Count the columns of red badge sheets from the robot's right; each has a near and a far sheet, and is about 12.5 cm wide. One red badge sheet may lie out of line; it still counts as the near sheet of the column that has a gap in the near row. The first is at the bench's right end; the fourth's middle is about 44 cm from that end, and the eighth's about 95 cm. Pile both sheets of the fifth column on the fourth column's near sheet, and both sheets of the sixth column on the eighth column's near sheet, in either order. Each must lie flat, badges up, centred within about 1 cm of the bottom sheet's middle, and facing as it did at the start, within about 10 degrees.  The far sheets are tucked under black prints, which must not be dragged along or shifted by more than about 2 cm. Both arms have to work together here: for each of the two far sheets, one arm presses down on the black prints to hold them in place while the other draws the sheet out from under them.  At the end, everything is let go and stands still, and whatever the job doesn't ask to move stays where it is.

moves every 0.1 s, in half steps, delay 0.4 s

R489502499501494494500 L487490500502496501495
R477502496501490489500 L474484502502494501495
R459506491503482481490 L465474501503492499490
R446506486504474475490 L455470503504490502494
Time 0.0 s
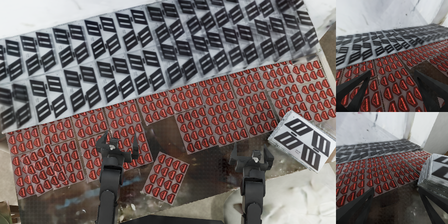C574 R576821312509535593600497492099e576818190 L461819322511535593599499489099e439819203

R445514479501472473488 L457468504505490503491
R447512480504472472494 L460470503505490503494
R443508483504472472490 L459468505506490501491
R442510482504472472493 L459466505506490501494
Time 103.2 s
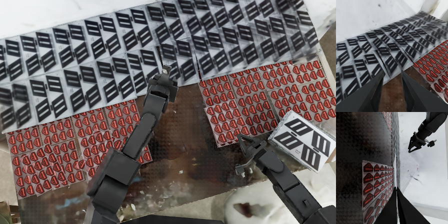C574 R566820321437524574492403525001e632772228 L504809372526557578595501468039e447792272

R500534496
R500530496
R498528495
R497530494496500500499
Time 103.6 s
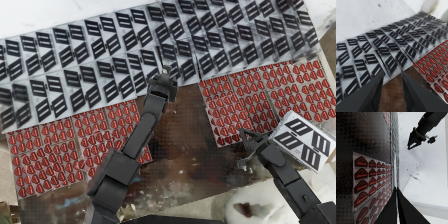C574 R568821325438524575492403524001e631773230 L504809372526557578595501468039e447792272

R497530494
R497522494
R496518491
R496514491
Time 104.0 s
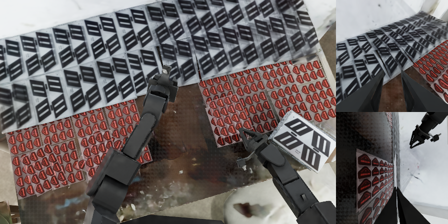C574 R568824326438524575492403524001e630775230 L504809372526557578595501468039e447792272

R494512490
R496512491
R494512490
R495510493
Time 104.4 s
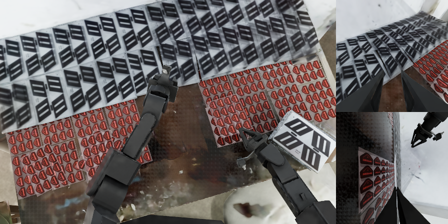C574 R569825326439524575492403525001e629776231 L504809372526557578595501468039e447792272

R496506495
R498502499
R499502497
R499504497
hold
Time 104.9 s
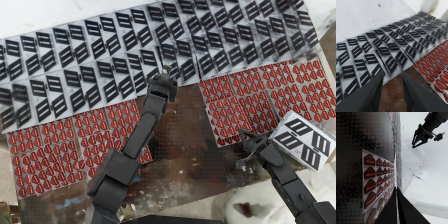C574 R568827325438525575492404525001e629776230 L504809372526557578595501468039e447792272

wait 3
R503502490
R506506481498498499499
R505510482
R503508490
R503504499
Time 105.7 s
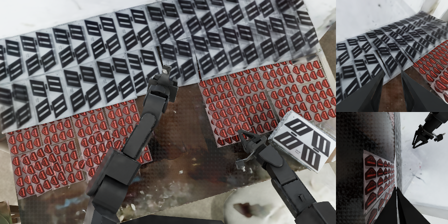C574 R568827325438525575492404525001e629776230 L504809372526557578595501468039e447792272

R507508499
R513514498491502495514
R509516496483502493508
R504508497483500493512
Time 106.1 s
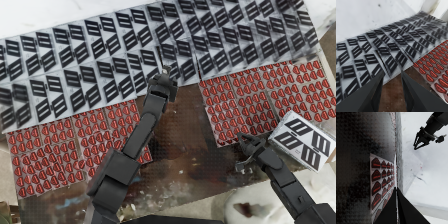C574 R567829323437525574492404526001e629777230 L504809372526557578595501468039e447792272

R500498504483498493506
R500492512484500496509
R502490513487500495506
R503488504495500497500
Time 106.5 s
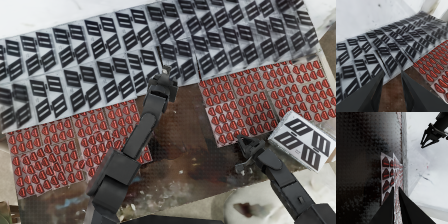C574 R568835321439534571489407535010e628777230 L504809372526557578595501468039e447792272

R505484496
R507488488
R513488484
R519492478
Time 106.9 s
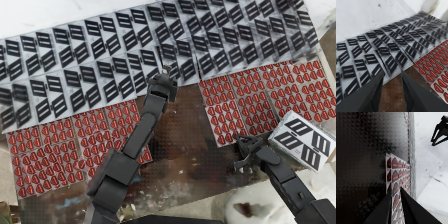C574 R567838322440545566486413546018e629775232 L504809372526557578595501468039e447792272

R517492477
R518482476
R518474471
R518444471
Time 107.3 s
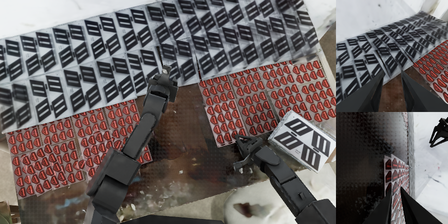C574 R567836320440544566485412546019e629774232 L504809372526557578595501468039e447792272

R516418475
R511388476504498502531
R511368481506498501531
R507398495507498499519
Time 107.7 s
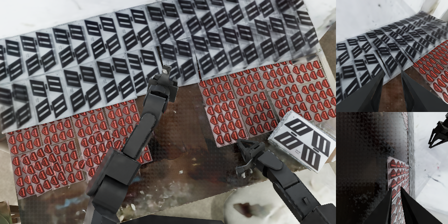C574 R569835316440545566486413547019e632771228 L504809372526557578595501468039e447792272

R503440504509498500500
R501480503
R505488503
R505488503
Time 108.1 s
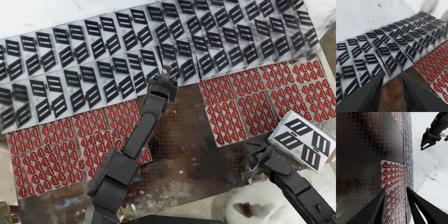C574 R571820310440547565485414548047e639762223 L504809372526557578595501468039e447792272

R505488503
R501490503
R499492502
R501492503
R501492503
R504494502
R504496502
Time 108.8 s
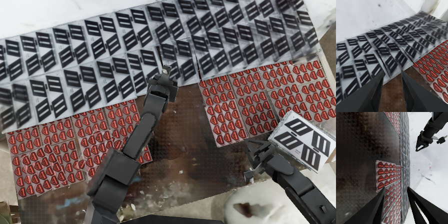C574 R571816310440545566485413547049e640759222 L504809372526557578595501468039e447792272

R504498502
R504498502
R504498502
hold
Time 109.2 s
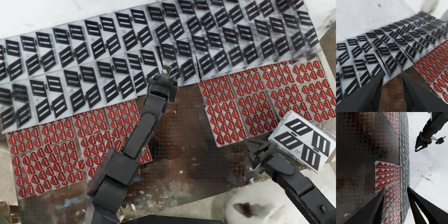C574 R570815310440545566486412546049e640759222 L504809372526557578595501468039e447792272

hold
hold
hold
hold
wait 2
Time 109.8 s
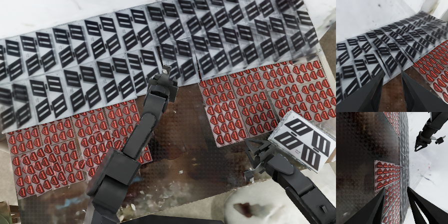C574 R571815310440545566486412546049e640759222 L504809372526557578595501468039e447792272

hold
hold
hold
hold
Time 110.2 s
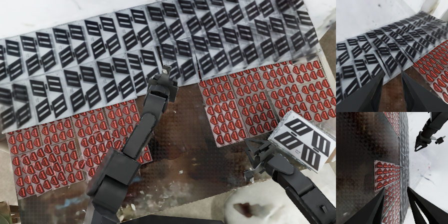C574 R571815310440545566486412546049e640759222 L504809372526557578595501468039e447792272

hold
hold
hold
hold
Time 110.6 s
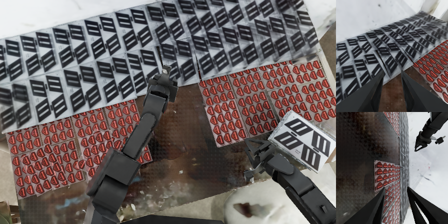C574 R571815310440545566486412546049e640759222 L504809372526557578595501468039e447792272

done
